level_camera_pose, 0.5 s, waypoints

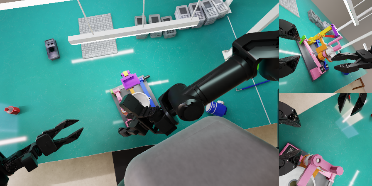R -70 710 62, -56 83 5, 45 26 86, 56. L -267 710 53, 79 28 54, 37 48 -79, 35. Camera 861, 0 96 27, 100 0 0
R482677265444583505545526586056 L433677263579528554537548421035

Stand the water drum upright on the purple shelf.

R523684269459590485491513599056 L433677263579528554538548421037
